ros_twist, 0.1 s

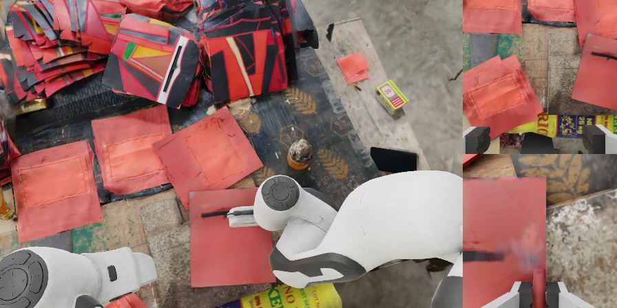R 396 -69 36, 0 -2 -100, -23 -97 2, 9. L 327 283 302, 0 -1 -100, 3 -100 1, 78. Camera 252 76 987, 34 -11 -93, -29 -96 0

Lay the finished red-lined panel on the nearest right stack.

right_twist: {linear: {x: -0.005, y: 0.044, z: 0.099}, angular: {x: 0.02, y: 0.01, z: -0.02}}
right_gripper: {position: 0.000}
left_twist: {linear: {x: 0.000, y: 0.000, z: 0.000}, angular: {x: 0.00, y: 0.00, z: 0.00}}
left_gripper: {position: 0.078}
